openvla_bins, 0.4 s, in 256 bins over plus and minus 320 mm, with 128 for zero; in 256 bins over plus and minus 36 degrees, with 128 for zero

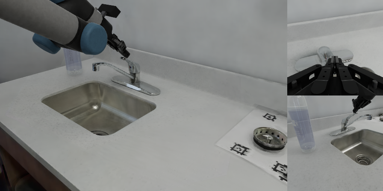R -68 -154 869, 56 46 69, 59 35 -72, 1. Camera 404, 0 -90 -44

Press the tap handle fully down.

126 131 127 128 128 128 0
